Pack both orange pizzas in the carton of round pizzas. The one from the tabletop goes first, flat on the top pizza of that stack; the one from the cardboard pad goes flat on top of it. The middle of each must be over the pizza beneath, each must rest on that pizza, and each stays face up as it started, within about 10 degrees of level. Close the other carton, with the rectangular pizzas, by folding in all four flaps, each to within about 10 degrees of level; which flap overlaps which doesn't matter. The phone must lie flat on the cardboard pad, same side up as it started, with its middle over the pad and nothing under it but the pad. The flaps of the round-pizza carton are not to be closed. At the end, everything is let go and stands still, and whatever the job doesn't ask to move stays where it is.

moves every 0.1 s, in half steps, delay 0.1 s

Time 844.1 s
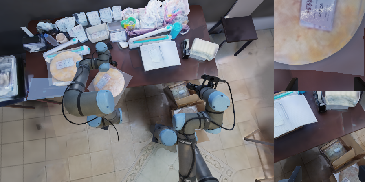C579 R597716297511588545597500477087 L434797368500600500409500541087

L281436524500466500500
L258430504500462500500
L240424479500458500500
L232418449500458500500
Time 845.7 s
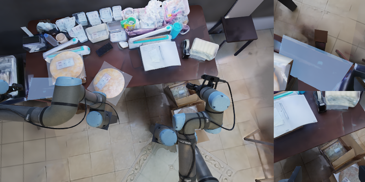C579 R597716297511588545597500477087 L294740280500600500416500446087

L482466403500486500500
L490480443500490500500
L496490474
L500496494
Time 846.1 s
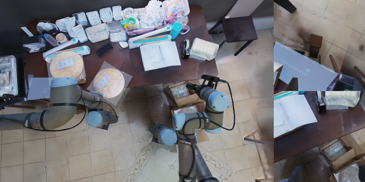C579 R597716297511588545597500477087 L291736267501600500420500440087

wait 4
R500500504
R499504516504504502500
R496508536508506501500
R493514555510510503500
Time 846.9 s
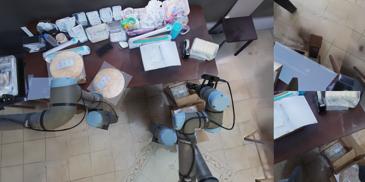C579 R597716300511587548597501475087 L291735267500600500420500440087

R489518571512512505500
R485522581517518509500
R482526591521520511500
R478528596523520513500
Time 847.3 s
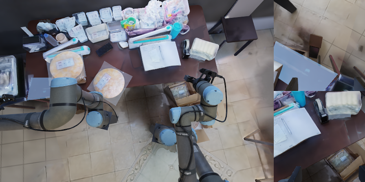C579 R595720314513582555593509465087 L291735267500600500420500440087

R474532598525520514500
R472534596527522516500
R468538594527524518500
R466538588527524522500
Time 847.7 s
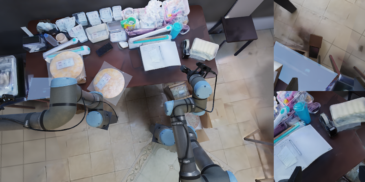C579 R590725332513573567586525456087 L291735267500600500420500440087

R463538581528524524500
R462538571530522526500
R462538561530520526500
R463536548528520528500
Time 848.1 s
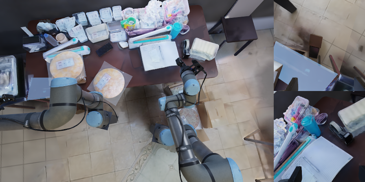C579 R583732346512561578573547451087 L291735267500600500420500440087

R464534538526518530500
R468530530524516531500
R471528522524514529500
R475524514522514527500
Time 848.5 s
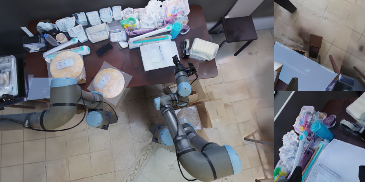C579 R577737352511550586557568454087 L291735267500600500420500440087

R478522507518512525500
R482516505515508521500
R486512503511506517500
R490510501509504511500
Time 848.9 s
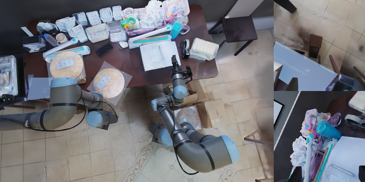C579 R573740354509542590544580459087 L291735267500600500420500440087

R494508498505504508500
R496506498
hold
hold
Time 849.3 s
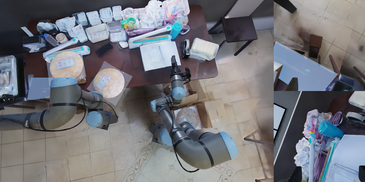C579 R573741353509540591540582460087 L291735267500600500420500440087

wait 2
R496504502500498500500
R482512505502496504500
R460526509502492506500
R438538508503488510500
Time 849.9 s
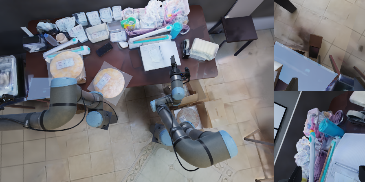C579 R570743354507539592539583461087 L291735267500600500420500440087

R418550507503484514500
R404560504503480516500
R392568497503478518500
R385572487503476520500
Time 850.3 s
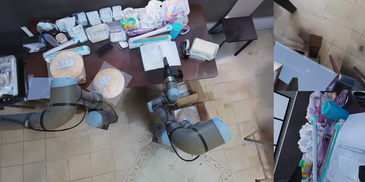C579 R553753355492537592536588468087 L291735267500600500420500440087

R380574476503474522500
R381574464501472522500
R383570451501472522500
R388566441500472524500
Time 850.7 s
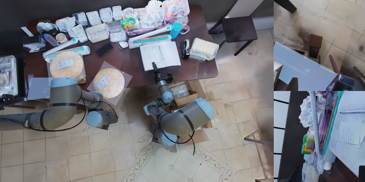C579 R531767349472533590528593475087 L291735267500600500420500440087

R395562433499472522500
R407554428497472522500
R417546423497472520500
R429538424495474518500
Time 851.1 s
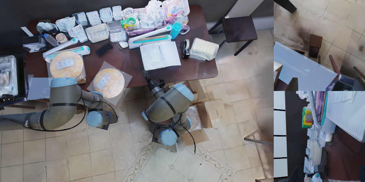C579 R513777336452528583518596478087 L291735267500600500420500440087

R439532428497478514500
R452524435497480512500
R462518444497484510500
R473512458497488508500
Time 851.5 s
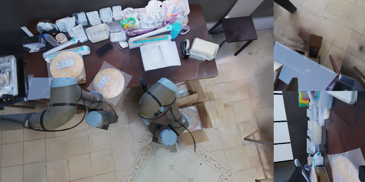C579 R504782324439525575513597478087 L291735267500600500420500440087

R484508475498492506500
R493504490
hold
hold
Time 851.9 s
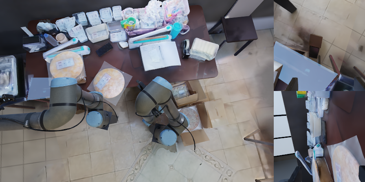C579 R502783320435524572511597478087 L291735267500600500420500440087

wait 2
R490504499
R464520496504496500500
R425544487508490501500
R396568475512486503500
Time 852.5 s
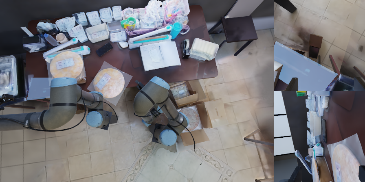C579 R496786320434522571511597480087 L291735267500600500420500440087

R385588453514484505500
R390600437514484505500
R407604424514484505500
R429596424510484505500
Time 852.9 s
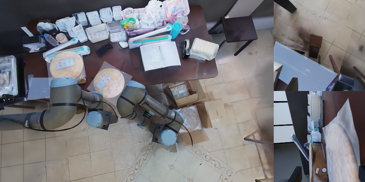C579 R476803310426513566509599490087 L291735267500600500420500440087

R454578435508488505500
R475550456504492504500
R491522479
R498506494
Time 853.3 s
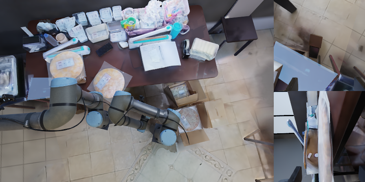C579 R469813300422509562507600494087 L291735267500600500420500440087

hold
hold
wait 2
R490502503502504502475
R478504505502506502475
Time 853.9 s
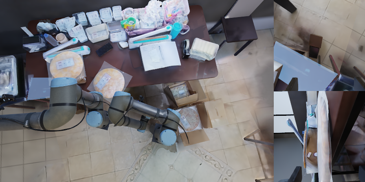C579 R469813301422508562506600495086 L291735267500600500420500440087

R470506508504508504476
R474504508502506504491
R479500509502504504495
R483500511502504502495
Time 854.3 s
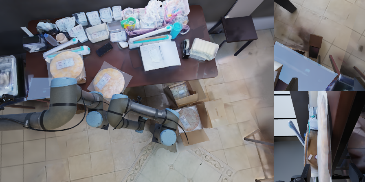C579 R464815302425506565504600496062 L291735267500600500420500440087

R483498513502504502495
R487498513
R487496511
R489496511502502502500
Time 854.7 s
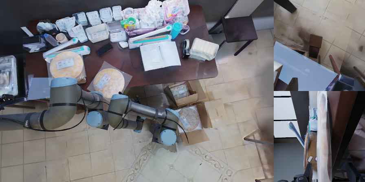C579 R462815304426505567504600497057 L291735267500600500420500440087

R491496509
R493498508502502502495
R492500506500500502495
R493498508
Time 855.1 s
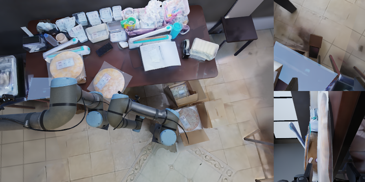C579 R460815305426504567503600498052 L291735267500600500420500440087

R495496508
R495496508
R494496506
R494496506500502502500
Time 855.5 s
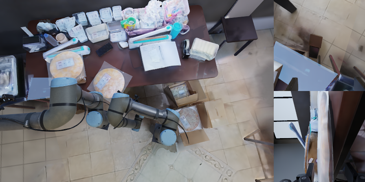C579 R459815307426503567503600498052 L291735267500600500420500440087

R496496504
R496498506
R494498504
R494496504
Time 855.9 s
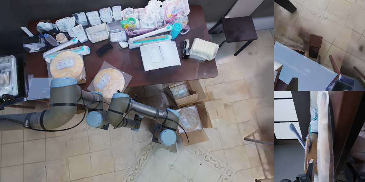C579 R458815307427503568502600498052 L291735267500600500420500440087

R496496504
R496496504
R496498506502502502500
R496496506
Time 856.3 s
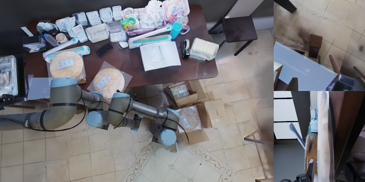C579 R457815308427503568502600498052 L291735267500600500420500440087

R496498506
R496500502
R496498502
R500496502
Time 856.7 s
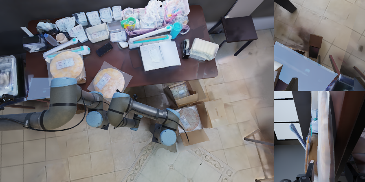C579 R457815309427502569502600499052 L291735267500600500420500440087

R500496502
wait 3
R500500500500500500460
R500500500500500500460
R500500500500500500460
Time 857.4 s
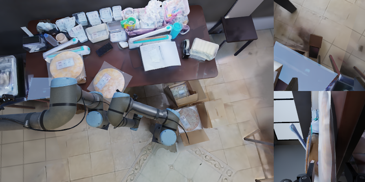C579 R456814309427502569501600499035 L291735267500600500420500440087

R500500500500500500465
R500502500500500500480
R500500500500500500481
R500500500500500500481
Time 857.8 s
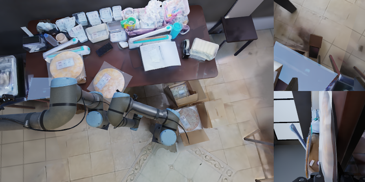C579 R456814309427502569502600499019 L291735267500600500420500440087

R500500500500500500481
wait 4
R500488502
R500476504
R500466504
R500468502
R498468504
R498466506500496500490
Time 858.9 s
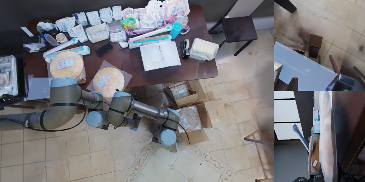C579 R456809309427502569502600499019 L291735267500600500420500440087

R499464508
R501468508500494502490
R499470508500492502490
R499470512500488500490
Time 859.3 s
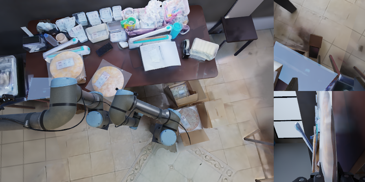C579 R456803311425502566501600499019 L291735267500600500420500440087

R497468514500488500490
R497470514500490500490
R497470512500488502490
R497468514500486502490
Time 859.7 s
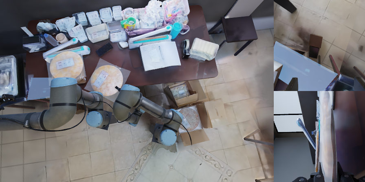C579 R456798313420503560502600499019 L291735267500600500420500440087

R497468516500486502490
R497470514500488500490
R499480508500492500490
R500488504
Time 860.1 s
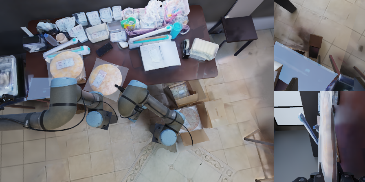C579 R456794316416503554502600498019 L291735267500600500420500440087

R498496500
R498496500
R498496500
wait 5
R504498504
R513494515502502498490
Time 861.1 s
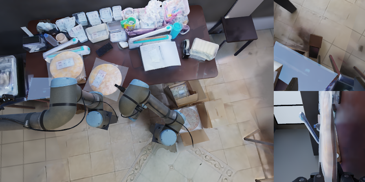C579 R455793316415502553502600499019 L291735267500600500420500440087

R528490534502506494490
R545484551501508488490
R564480566501510486490
R583474575501510482490
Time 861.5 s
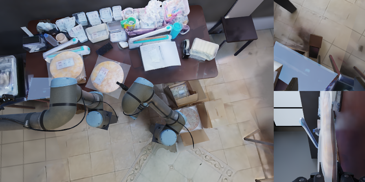C579 R462790324418507557508600500019 L291735267500600500420500440087

R603470582501512480490
R626464582499512478490
R647462579497514480490
R669458571495516480490
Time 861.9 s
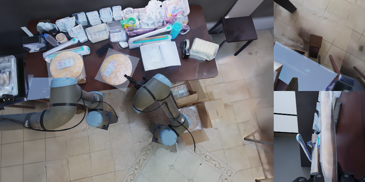C579 R484784339424517563521598498019 L291735267500600500420500440087

R686456554493516480490
R701452535491516483490
R711450513487516485490
R714448490487516489490
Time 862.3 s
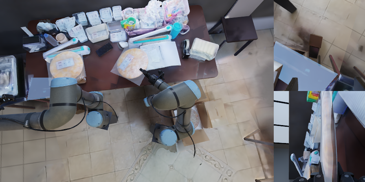C579 R520775347434529569531595490019 L291735267500600500420500440087

R712446464488516493490
R705446439488516497490
R693444415488518499490
R674442399490518503490
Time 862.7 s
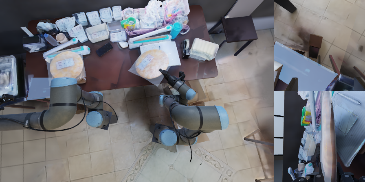C579 R558765338442537573533592479019 L291735267500600500420500440087

R653442386492518506490
R632444377495516508490
R612446373497518510490
R590448374499518512490
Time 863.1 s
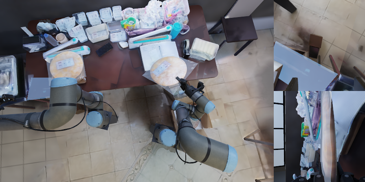C579 R584754316449537577526593472019 L291735267500600500420500440087

R570452379501518514490
R555454388503516512490
R540458399505516512490
R529462414505514510490
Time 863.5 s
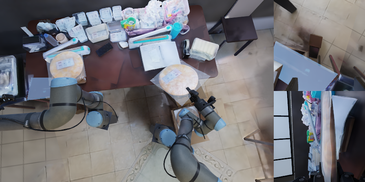C579 R595745295455532583516595472019 L291735267500600500420500440087

R519470427505512510490
R512476443505510508490
R507484457505508508490
R504492476502506504490
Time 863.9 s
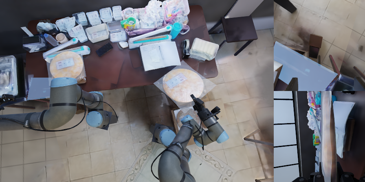C579 R598740284460527587509596474019 L291735267500600500420500440087

R501498490
hold
hold
hold
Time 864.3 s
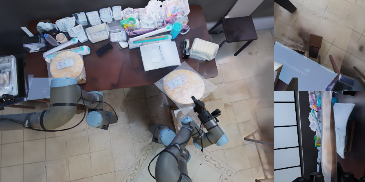C579 R598739282461527588508596474019 L291735267500600500420500440087

hold
R506504500
R522512505498502500490
R551522511498506498490
R579534515496508496490
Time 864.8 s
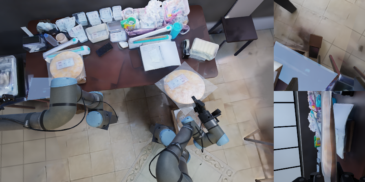C579 R602741283462528588508596473019 L291735267500600500420500440087

R605550513494510494490
R627566508492512495490
R644588501492512493490
R658608490492512493490
